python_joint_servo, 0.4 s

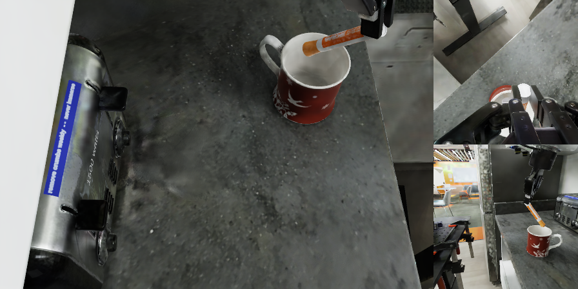R joints 0 13 -11 -125 14 123 16, 485 -57 206, -22 21 -95, 62 79 3, 18. Camera 631 282 558, 3 -46 -89, -100 -7 0
arm.servo_j([-0.007, 0.232, -0.185, -2.181, 0.244, 2.147, 0.284])
arm.gripper.move(0.018)

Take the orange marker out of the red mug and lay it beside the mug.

arm.servo_j([0.013, 0.239, -0.201, -2.169, 0.218, 2.123, 0.322])
arm.gripper.move(0.000)
